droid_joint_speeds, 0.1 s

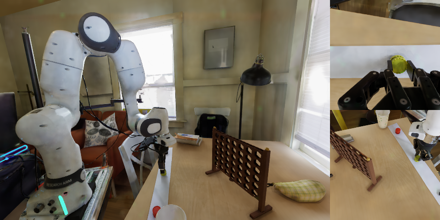R joints 6 17 10 -152 -16 168 47, 387 136 34, -1 0 -100, 26 96 0, 31. Camera 309 -522 492, 16 97 -19, 98 -17 -5

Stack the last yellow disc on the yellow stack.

[0.00, 0.00, 0.00, 0.00, 0.00, 0.00, 0.00, 1.00]
